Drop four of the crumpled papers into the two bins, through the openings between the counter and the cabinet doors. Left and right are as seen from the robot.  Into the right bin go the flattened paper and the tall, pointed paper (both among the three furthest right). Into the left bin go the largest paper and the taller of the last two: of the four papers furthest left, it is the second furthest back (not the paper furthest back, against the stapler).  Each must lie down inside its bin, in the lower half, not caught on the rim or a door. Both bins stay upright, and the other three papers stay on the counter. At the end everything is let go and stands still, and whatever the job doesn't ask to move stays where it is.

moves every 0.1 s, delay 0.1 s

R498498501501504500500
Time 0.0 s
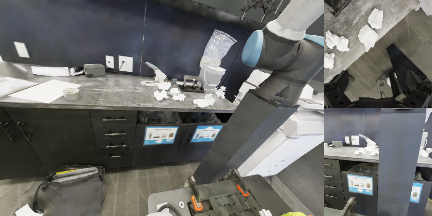C532 R616462445500600501587500451085

R496497502502508500500
R492494504503514501500
R489493504504518501500
R487491505505520501500
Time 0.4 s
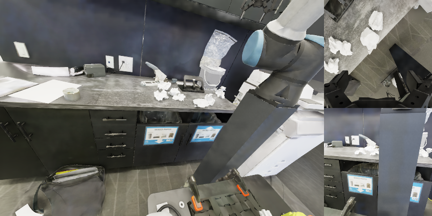C532 R614461446500600503581502441085

R487491505505520501500
R488491505504520501500
R488492504504521501500
R488492504504521500500
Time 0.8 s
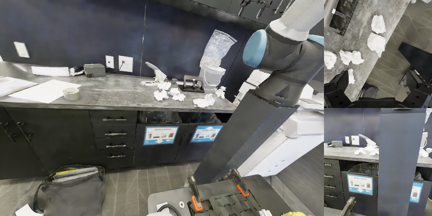C532 R609458448500600509562507422085

R488492505505520500500
R488491505505520501500
R488492505505520501500
R488492505504521501500
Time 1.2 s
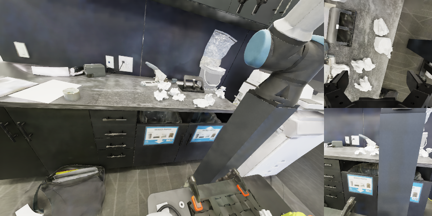C532 R604454450503599516537514408085

R488492505504520501500
R488492505504520501500
R489492505504520501500
R489492505504521500500
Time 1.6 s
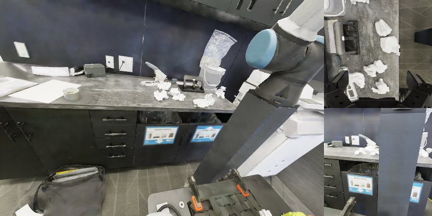C532 R601451451506598520515519403085

R489492505505521500500
R492496503503513500500
R496499501501505500500
hold
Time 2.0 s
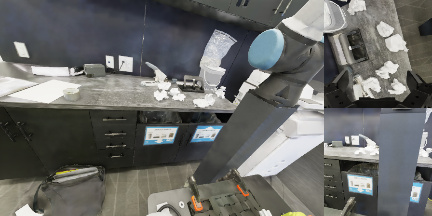C532 R597449453510597523493524403085

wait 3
R499503503
R496507510500502501500
R492515521501505503500
R486524531501509504500
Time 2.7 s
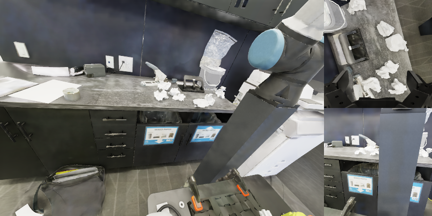C532 R596450455510597523492524403085

R481533539502512504500
R475543545502514505500
R471552549502516506500
R467563550501517507500
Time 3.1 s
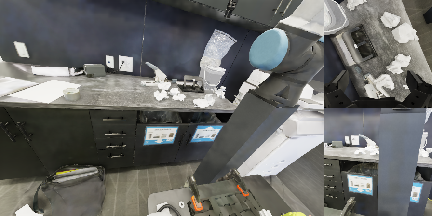C532 R588465472507597524473525407085

R463572547501519508500
R460580543501520508500
R458588537501521509500
R457594529501522509500
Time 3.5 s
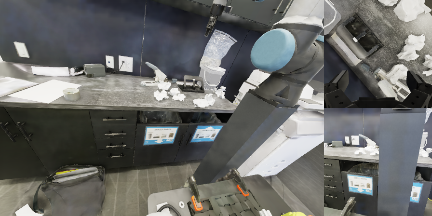C532 R575489488504597524451523416085

R458599520501522509500
R459600510500522509500
R462600501500521509500
R465598492499521509500
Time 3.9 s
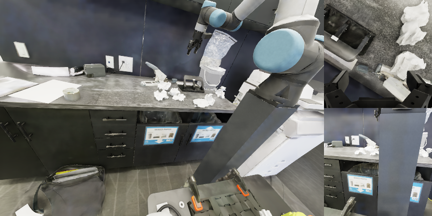C532 R560524495500597525427517434085

R470594484499520508500
R474588478498519508500
R479579474499517507500
R483570473499515507500
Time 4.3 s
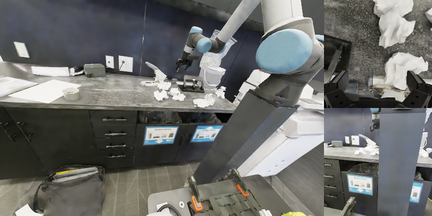C532 R549558490496597525411508454085

R488559473499513505500
R492548476498510504500
R495535480498508503500
R497522487499505502500
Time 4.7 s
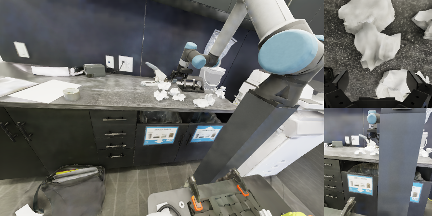C532 R544579481493597525405501470085

R499510493
R500504497
R500501498
R500501498
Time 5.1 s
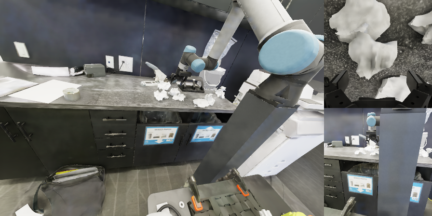C532 R544582479493597525404500472085

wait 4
R500506499
R500512498
R500517498
R500515498500501500500
R499515500
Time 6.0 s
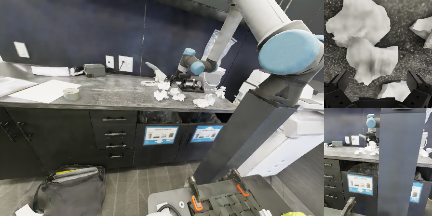C532 R544586478493597525404500472085

R499515501
R499516502
R500514502
R500512502
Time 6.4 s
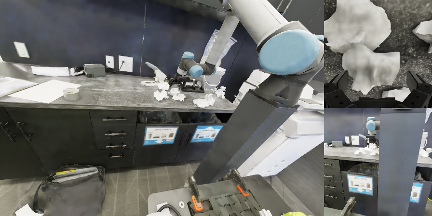C532 R544592478493597525404500473085

R500511502
R500511502
R500511502
R500511502
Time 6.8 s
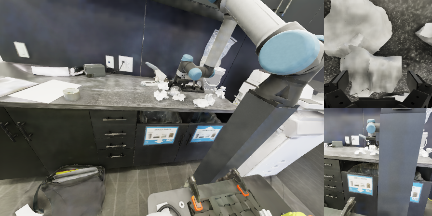C532 R544596479493597525404500473085

R500511502
R500511502
R500511501
R500507501
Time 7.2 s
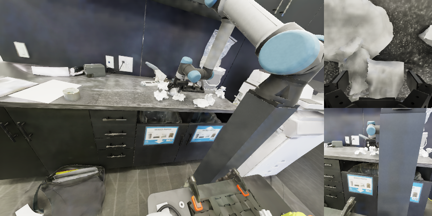C532 R543600479493597525404500473085

R500503501
R500500501500500500460
R500499501500500500460
R501499500500500500460
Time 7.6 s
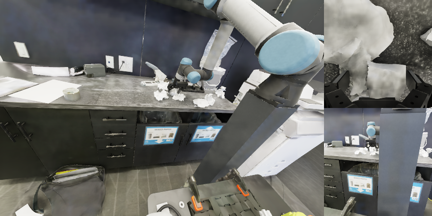C532 R543601479493597525404500473075

R501498500500500500460
R500498500500500500460
R500498500500500500460
R500498500500500500465
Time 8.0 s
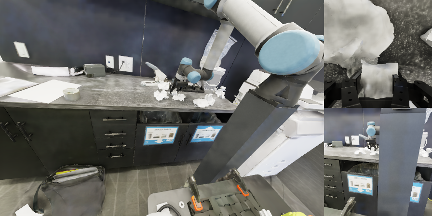C532 R544601479493597525404500473035

R500498500500500500465
R500498500500500500465
R500498500
R501487497
R501476495
R502457491
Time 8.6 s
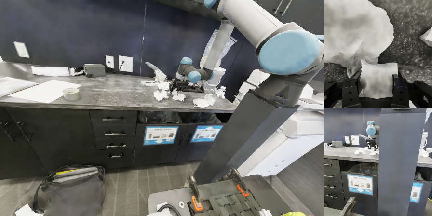C532 R544597478493597525404500473034

R502446489500500501466
R498451484507501501466
R493464480514501501466
R489474477520502501490
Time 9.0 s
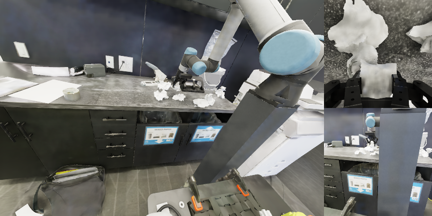C532 R543581472493594532404502474034

R490475476520502501490
R490476476521502501490
R490477475520502501490
R490478475520502501490
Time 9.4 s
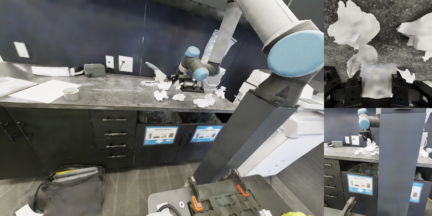C532 R540573465492584553403506476034

R490478474520502501490
R490478474520501501490
R490478474520501501490
R494486484513501501490
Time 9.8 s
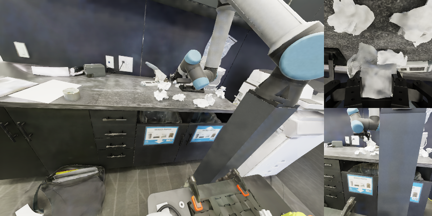C532 R536565456492568573402510481034

R498494493505501500490
hold
hold
hold
